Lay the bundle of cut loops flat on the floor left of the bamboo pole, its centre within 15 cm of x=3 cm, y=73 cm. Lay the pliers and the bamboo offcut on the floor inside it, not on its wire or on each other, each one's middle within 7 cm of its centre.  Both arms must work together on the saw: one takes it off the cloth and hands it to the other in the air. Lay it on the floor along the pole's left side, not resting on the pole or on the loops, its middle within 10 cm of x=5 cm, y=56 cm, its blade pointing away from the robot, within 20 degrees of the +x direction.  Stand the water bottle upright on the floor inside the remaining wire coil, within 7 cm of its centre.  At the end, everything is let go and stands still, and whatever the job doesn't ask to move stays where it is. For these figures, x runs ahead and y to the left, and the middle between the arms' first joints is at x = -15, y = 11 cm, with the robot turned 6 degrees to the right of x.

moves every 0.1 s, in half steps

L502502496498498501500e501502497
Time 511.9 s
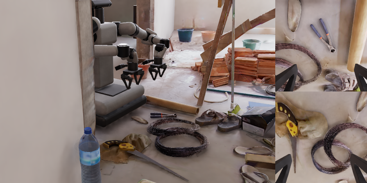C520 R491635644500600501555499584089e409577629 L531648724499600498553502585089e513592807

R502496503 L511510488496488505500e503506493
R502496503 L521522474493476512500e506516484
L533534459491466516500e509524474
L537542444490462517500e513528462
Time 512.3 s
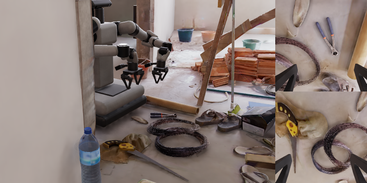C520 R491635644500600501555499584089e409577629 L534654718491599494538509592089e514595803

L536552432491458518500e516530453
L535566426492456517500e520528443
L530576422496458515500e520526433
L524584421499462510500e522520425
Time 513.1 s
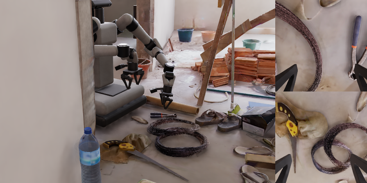C520 R491635644500600501555499584089e409577629 L541689694487599492492507599089e521601776

L538558467512490475500e513488422
L543542474512494471500e509486431
L544528480508498473500e505486443
L540516485505500479500e503488457
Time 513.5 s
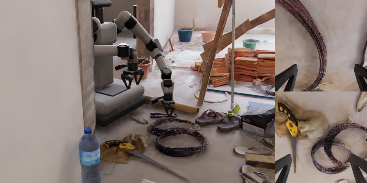C520 R491635644500600501555499584089e409577629 L548698690504600500490500599089e522599764

L530506492503498486500e502490474
L515500497500498493500e501494490
L506500498
L506502501
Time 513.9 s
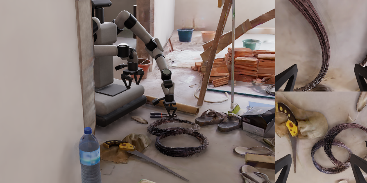C520 R491635644500600501555499584089e409577629 L550698689508600501490500599089e522598761

L505502504
L504500502
L504500502
hold
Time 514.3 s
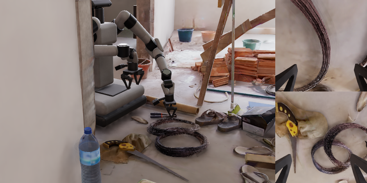C520 R491635644500600501555499584089e409577629 L550698689508600500489501599089e522599760

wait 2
L506526501e493518490
L504574502e478550471
L490592507e472562468
L468564502e481540482
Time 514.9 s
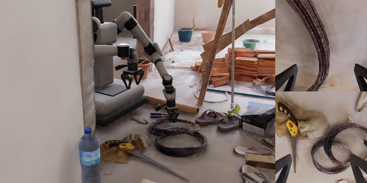C520 R491635644500600501555499584089e409577629 L553710691510600501488500599089e520604757

L475522495
L501494490
L504494492
L499498496
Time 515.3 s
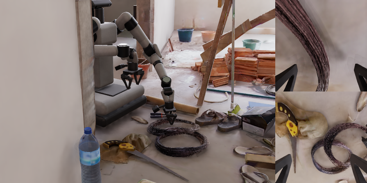C520 R491635644500600501555499584089e409577629 L551711691509600501488500599089e519606756

L498498497
L498500497
hold
hold
hold
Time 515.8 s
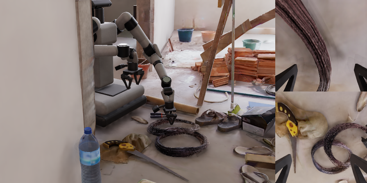C520 R491635644500600501555499584089e409577629 L551711690509600501488500599089e519606756

hold
hold
L500500500500500500460
L500500500500500500460
L500500500500500500460
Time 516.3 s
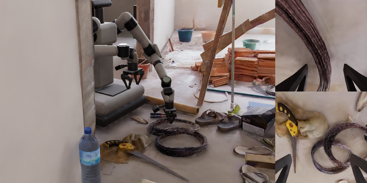C520 R491635644500600501555499584089e409577629 L551711690509600501488500599048e519606756

L500500500500500500460
L500500500500500500461
L500500500500500500475
L502500503502500499483
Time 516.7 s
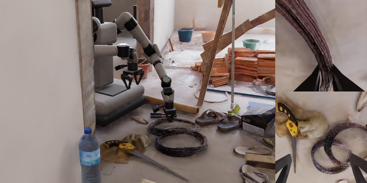C520 R491635644500600501555499584089e409577629 L551711690509600500489501599017e519606757

L501500502502500499483
L501500502502500499483
L499478503
L498456501
L497424507498498501490
L504402514498494501490
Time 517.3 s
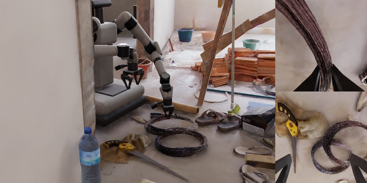C520 R491635644500600501555499584089e409577629 L547703692507600501489499599017e521601763

L494402545495486503490
L482414570493478504490
L470430595494474509490
L468436599494472509490
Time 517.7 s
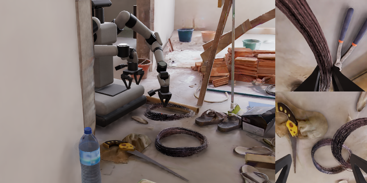C520 R491635644500600501555499584089e409577629 L541688706501600499475501597017e522589780

L470430588490474507490
L474424580489474505490
L470426581490474507490
L469430586491474508490
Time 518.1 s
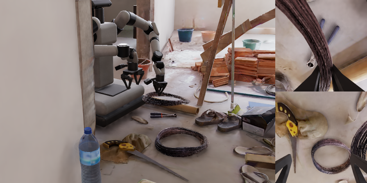C520 R491635644500600501555499584089e409577629 L532675722494600493459504591017e517573797

L470430588493474507490
L470428585492474506490
L469426583490474507490
L469426583490474507490
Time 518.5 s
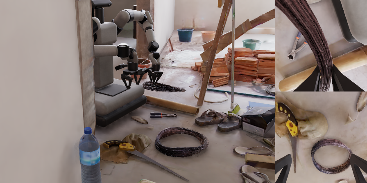C520 R491635644500600501555499584089e409577629 L524663740488599487443504582017e505555809

L470430581492474506490
L471432575492476506490
L479444558492480503490
L486456543494484502490
